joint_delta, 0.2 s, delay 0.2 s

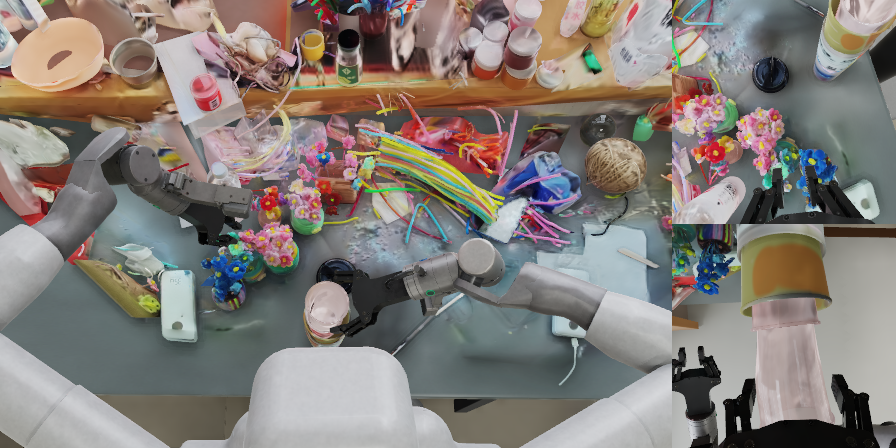R joints 75 62 -94 -119 -120 -8 -41, 271 12 292, -16 88 -45, -99 -17 3, 72. L joints -118 54 131 -92 -51 7 -65, 411 193 261, -9 -49 -87, -98 18 0, 22. Camera 21 5 1315, 36 0 -93, 1 -100 0

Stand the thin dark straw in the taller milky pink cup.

R517537510498509502461501 L500500500500500500500499
